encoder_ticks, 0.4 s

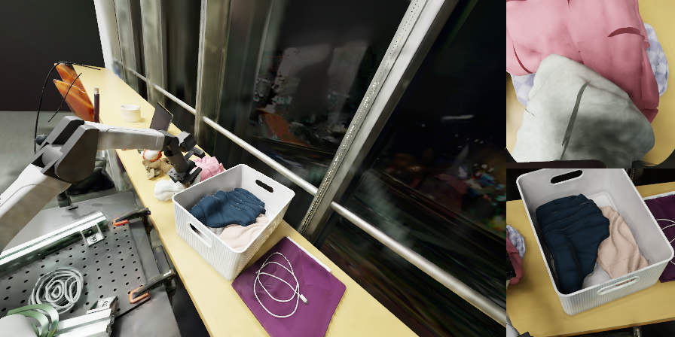R joints 26 141 124 -46 1 2, 496 238 52, 43 18 -89, 40 -92 1, 63. Camera 300 -398 566, 59 65 -49, 80 -56 21
2342,3648,3460,1528,2061,2069,63

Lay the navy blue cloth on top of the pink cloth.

2333,3597,3615,1388,2057,2060,62
